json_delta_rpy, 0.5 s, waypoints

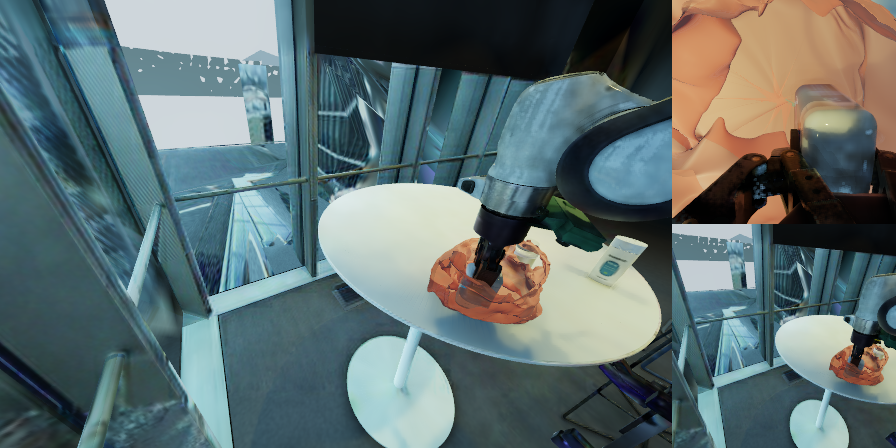R 513 78 65, 0 -1 -100, -47 88 -1, 42. Camera 381 499 383, 73 -47 -49, -53 -85 2

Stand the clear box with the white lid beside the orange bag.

{"arm": {"position": {"x": -3.8, "y": -5.8, "z": 13.9}, "rotation": {"roll": 0.4, "pitch": 0.4, "yaw": 1.0}, "grip": 0.02}}
